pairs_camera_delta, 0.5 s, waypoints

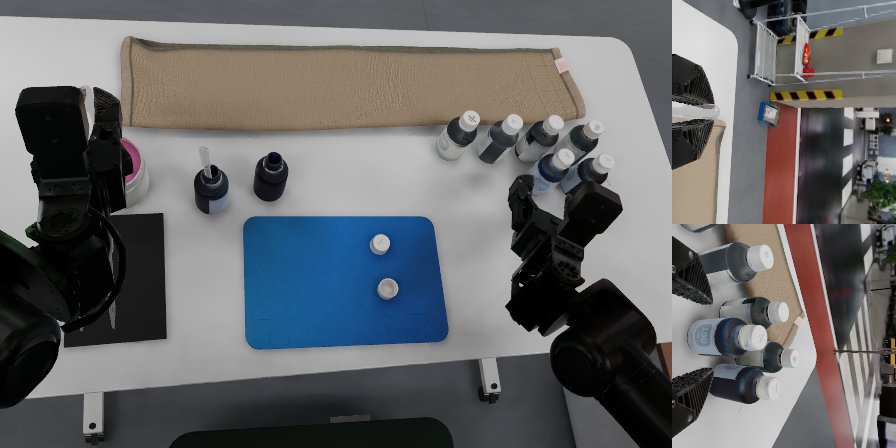R 331 -56 940, 30 -56 77, 88 47 0, 60. L -281 -144 690, -22 -70 67, 97 -9 23, 9. Camera 855, 18 -37 -91

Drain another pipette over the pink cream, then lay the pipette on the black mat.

R: position x=-10 y=+5 z=-4 rotation rx=+0.4 ry=-0.9 rz=-2.4 grip=+1 | L: position x=+2 y=+17 z=-6 rotation rx=+0.1 ry=-0.2 rz=+0.0 grip=-6
